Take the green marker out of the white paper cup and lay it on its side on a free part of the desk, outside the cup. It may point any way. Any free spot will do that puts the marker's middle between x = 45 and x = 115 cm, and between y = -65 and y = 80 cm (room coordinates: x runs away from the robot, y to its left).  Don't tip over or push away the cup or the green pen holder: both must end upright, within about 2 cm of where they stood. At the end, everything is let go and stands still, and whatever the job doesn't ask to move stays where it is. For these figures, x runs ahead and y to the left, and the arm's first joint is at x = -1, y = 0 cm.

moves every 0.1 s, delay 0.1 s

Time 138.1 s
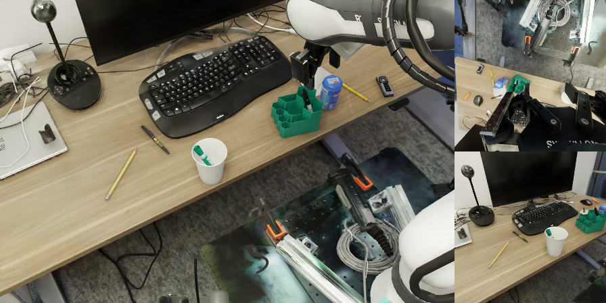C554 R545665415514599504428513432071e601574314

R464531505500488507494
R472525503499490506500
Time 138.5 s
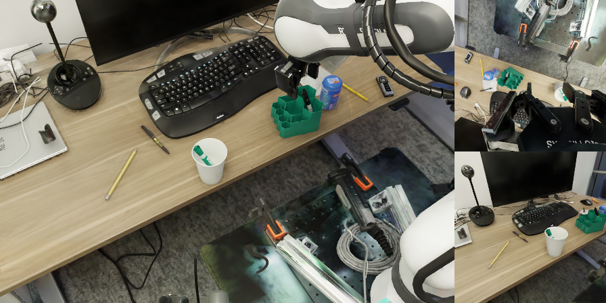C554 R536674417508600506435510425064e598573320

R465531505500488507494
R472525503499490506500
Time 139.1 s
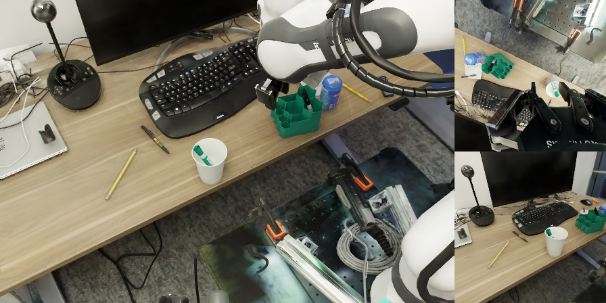C554 R524684419500600507444506417050e593572328

R472527505499491505494
R470528506500490506494
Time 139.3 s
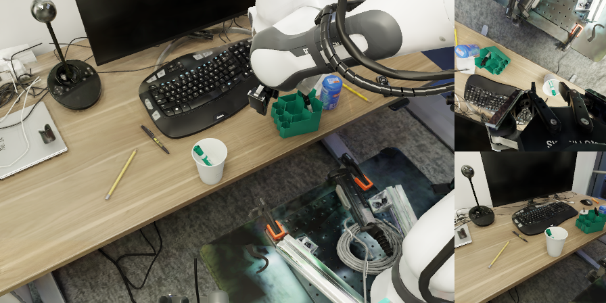C554 R520689419498600508449505414050e590572332

R465530508500488507494
R472524507500490506500
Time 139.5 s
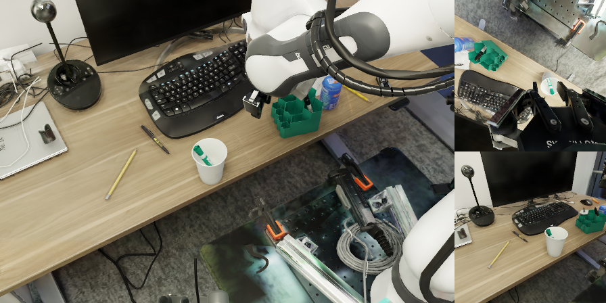C554 R515694420494600508453504412044e587572336

R471525508499490505493
R468526510500490506493
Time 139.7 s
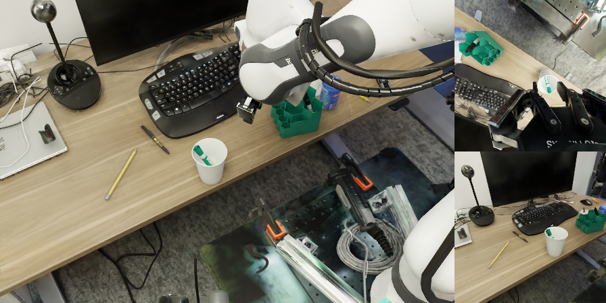C554 R511698420491599507457503410043e584572339

R463529512500488507495
R470524510500491505500
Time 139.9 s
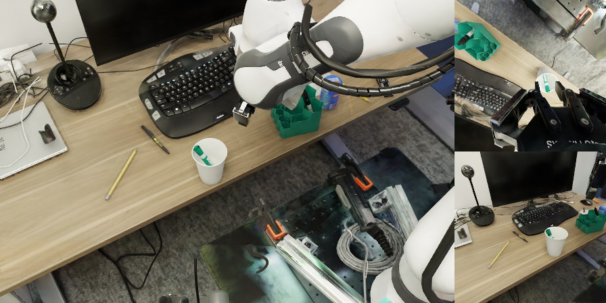C554 R507702421488599507461502408036e581573342

R470527511500491504494
R468529511500490505494
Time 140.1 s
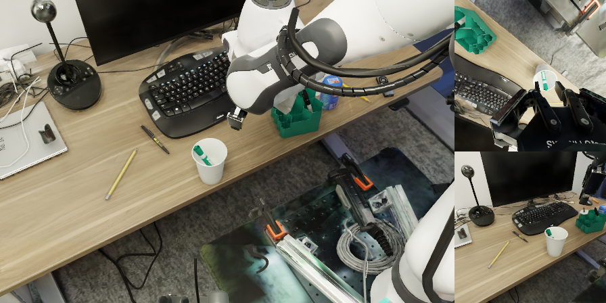C554 R504706421486599507465501406037e577574346

R465530511500490506494
R469526510500491505500
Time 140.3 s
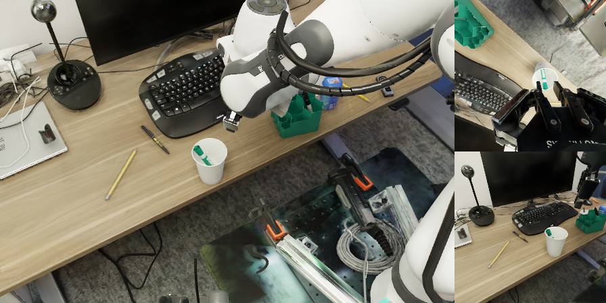C554 R500710422483598506469501405030e573576350

R474526509500493503500
R479523508501495502500
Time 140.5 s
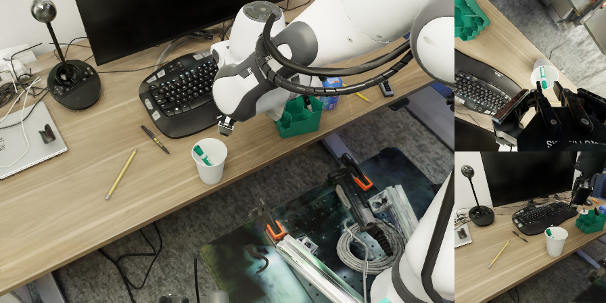C554 R497714423481598505473500404031e570578353

R482521507501496502500
R484518506500497502500
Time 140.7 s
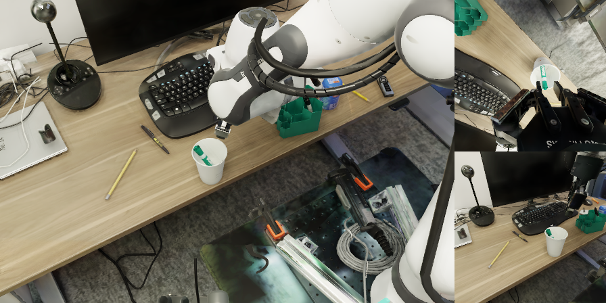C554 R495718424481598505475500403031e567579356

R485515505500498502500
R487512506500498502500
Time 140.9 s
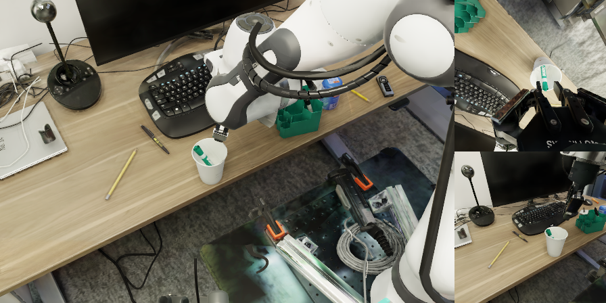C554 R493721424481598505476500403031e565581358

R488510506500498502500
R489509505500498502500
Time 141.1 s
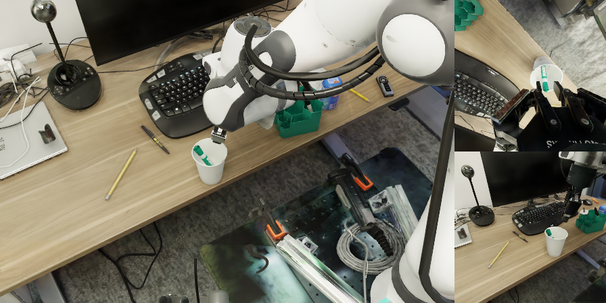C554 R492723424480598505476500403031e564582360

R490508505500498502500
R490508505500498502500
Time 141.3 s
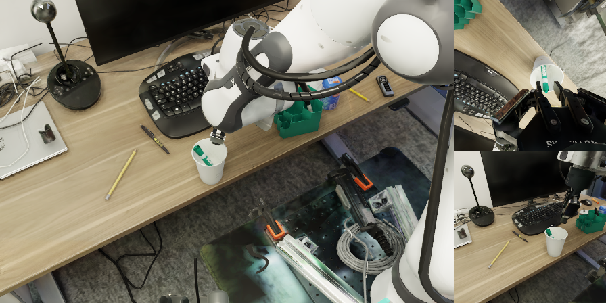C554 R492724424480598505476500403031e563582361

R491506505
R492504505
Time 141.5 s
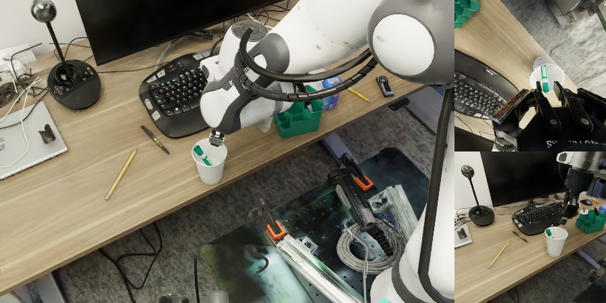C554 R491725424480598505477500403031e562583361

R494501505
R494500505
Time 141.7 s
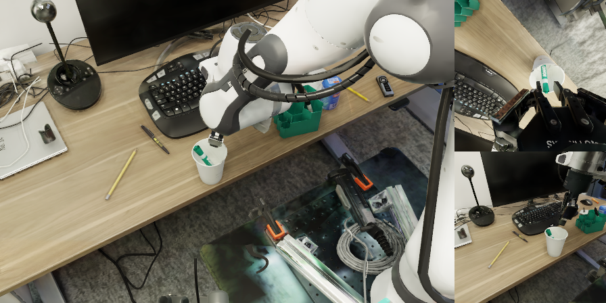C554 R491726424480598505477500403031e561583362

R495499505
R496499504
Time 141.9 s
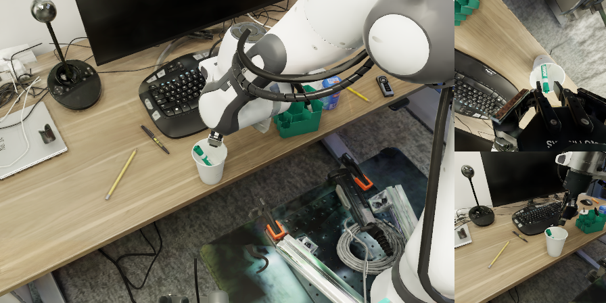C554 R490726424480598505477500403031e561584362

R498500503
hold
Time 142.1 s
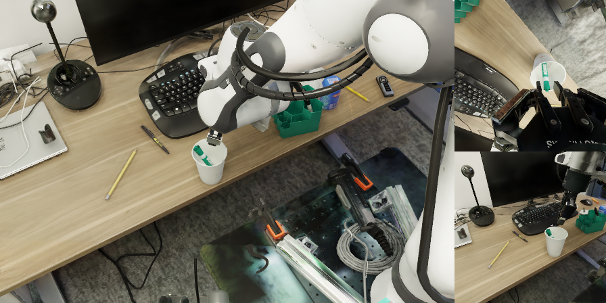C554 R490726425479598505478500403031e561584362

hold
hold
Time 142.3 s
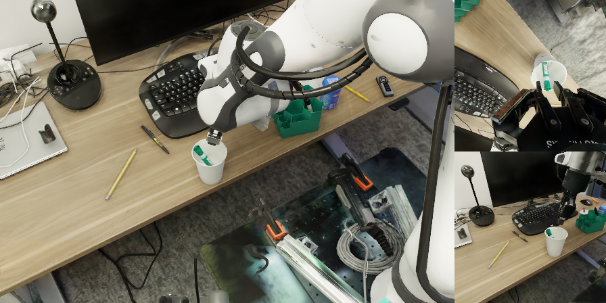C554 R489726425478598505478500402031e561584363

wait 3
R495506497
R490513494
R487520493500499500500
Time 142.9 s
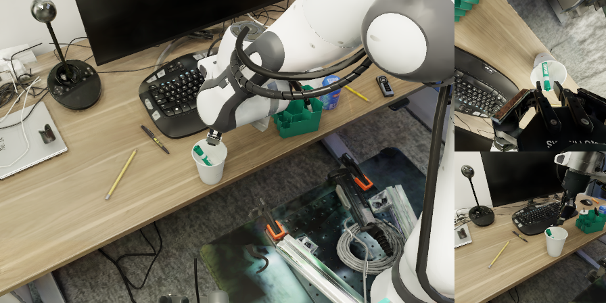C554 R489726425478598505478500402031e561584363

R486525494
R487527497
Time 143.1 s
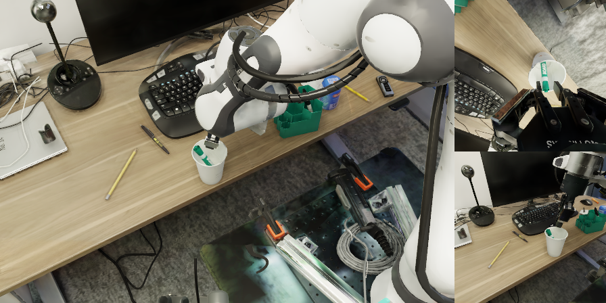C554 R488728424478597504479500402031e560585364

R489527500
R492519501
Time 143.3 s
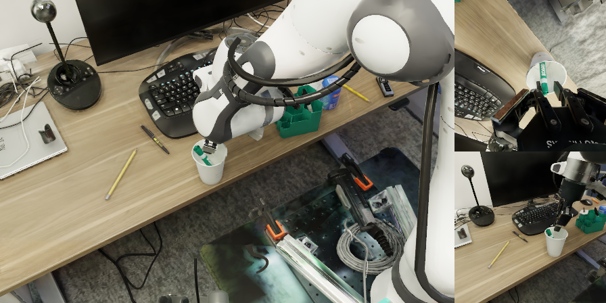C554 R486732423478597504480500402031e558587366

R492517501
R493514501
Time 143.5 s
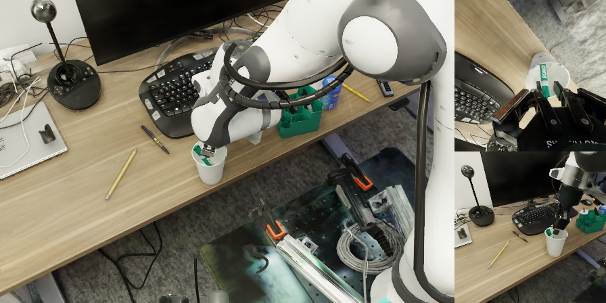C554 R486736423478598504479500402031e556589368

R493513500
R494510500
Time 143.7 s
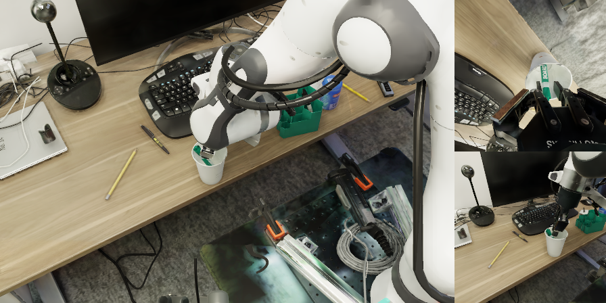C554 R485738424478598504479499402031e554591369

R495510500
R495509500
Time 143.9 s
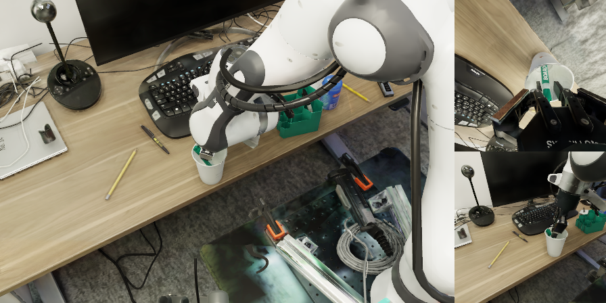C554 R484740424478598504479499402031e553592370

R495510500
R495510500
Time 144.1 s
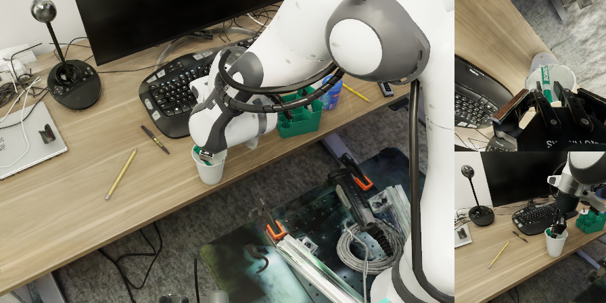C554 R484741424478598504479499402031e553593371

R495510500
R496507500
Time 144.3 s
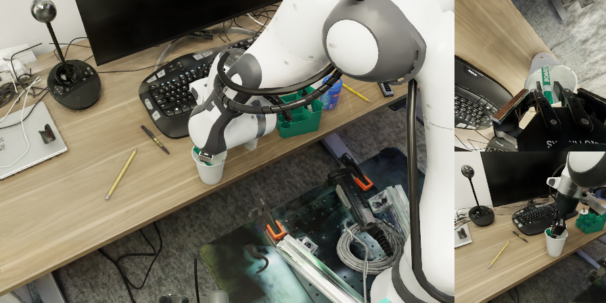C554 R484742424478597504479499402031e552594372

R497505499
R497502499
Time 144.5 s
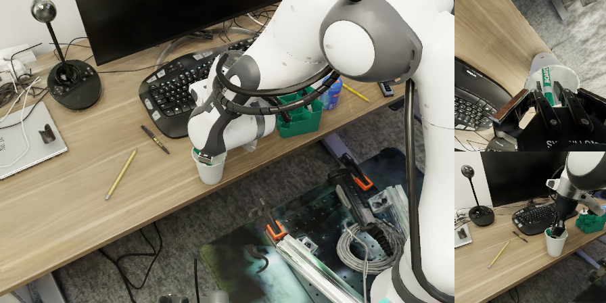C554 R483743424478598504479499402031e552595372

R498501499
R498500499
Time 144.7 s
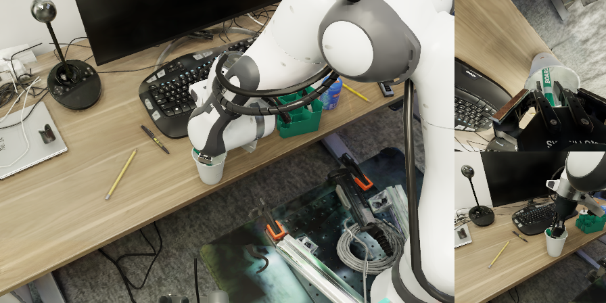C554 R483744424478597504479499402031e551595373

R498500499
R498500499
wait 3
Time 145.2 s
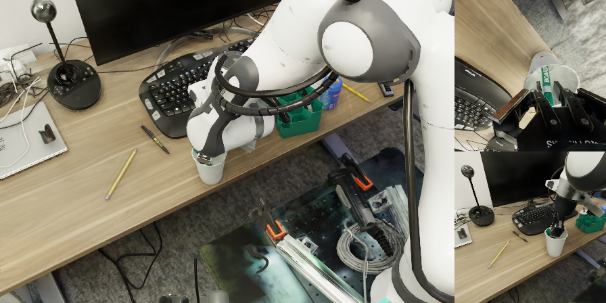C554 R482744424478597504480499402031e551595373

hold
R502500502
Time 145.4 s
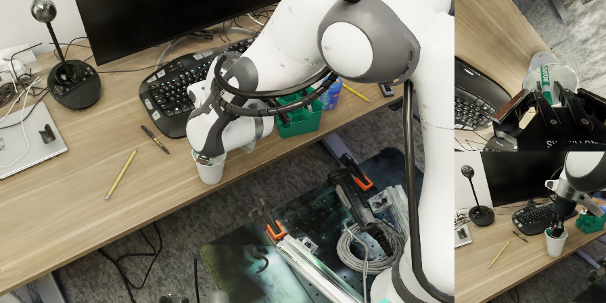C554 R482744423478597504480499402031e551595372

R502500502
hold
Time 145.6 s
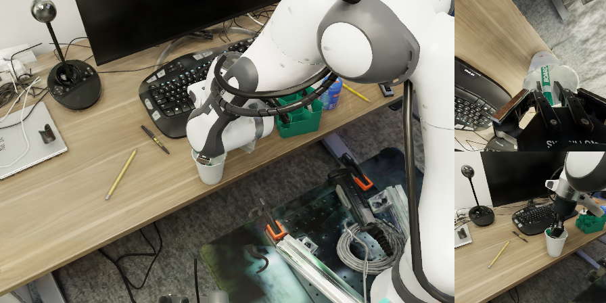C554 R482744424478597504479500402031e551595372

hold
hold
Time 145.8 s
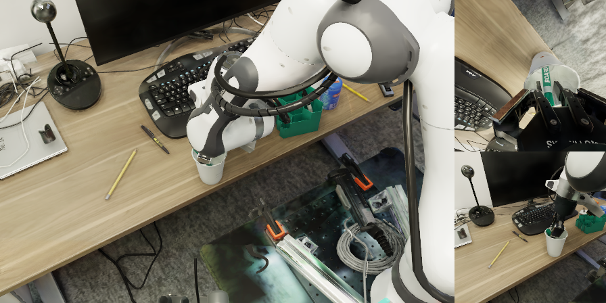C554 R483744424478598504479500402031e551595372

hold
R500500499500500500469
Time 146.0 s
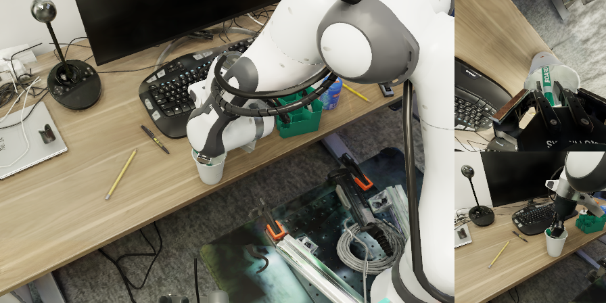C554 R483744424478598504479500402031e551595372

R500500499500500500469
R500500500500500500472
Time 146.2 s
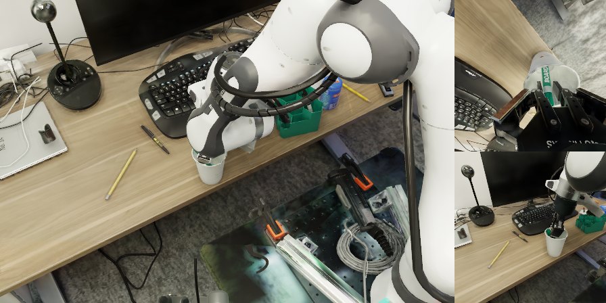C554 R483744424478598504479500402028e551595372

R500500500500500500483
R500500500500500500485
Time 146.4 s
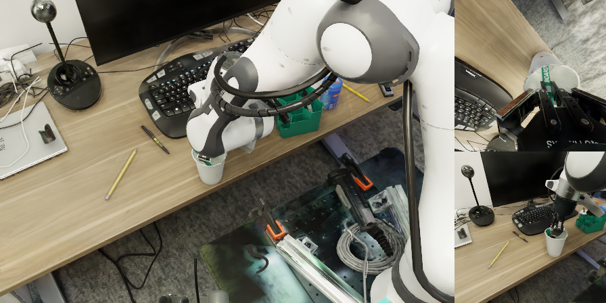C554 R483744424478598504479500402015e551595372

R500500500500500500485
R500500500500500500485
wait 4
R500493500
R500485500
R500468500
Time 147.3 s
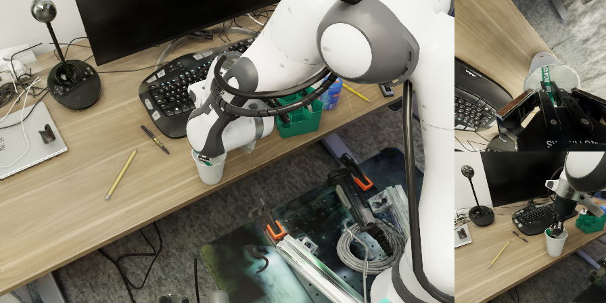C554 R482744424478597504478500402015e551595372

R501451499
R503435497
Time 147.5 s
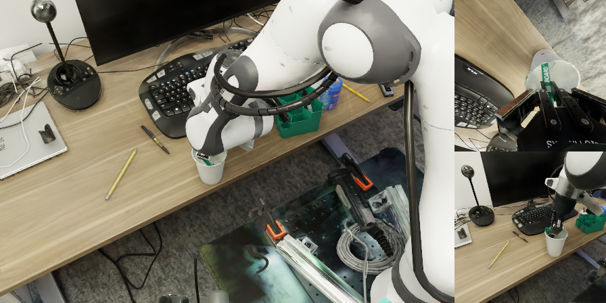C554 R482741425478597505478500402015e551594371

R506426494
R509426492
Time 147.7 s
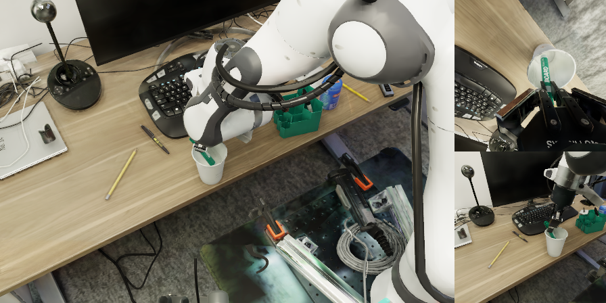C554 R480733426477597506478500402015e554590368

R512431490
R515453489
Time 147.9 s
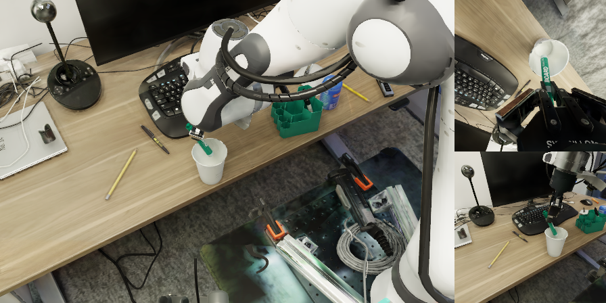C554 R479725427476597505478500402015e557587364

R515473488
R515489489
